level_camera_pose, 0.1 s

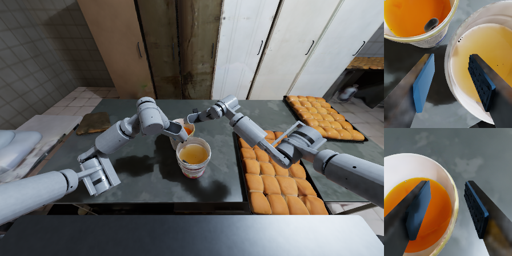R 4 548 614, -29 71 64, 93 5 37, 36. L -68 530 442, 23 92 32, 88 -6 -47, 36. Base. Camera 752, 0 71 71, 100 0 0
R501637403471571564593505537036 L483632360523592532588494453036 B500500500

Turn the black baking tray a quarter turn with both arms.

L483633360523592532588494453036 B500498498
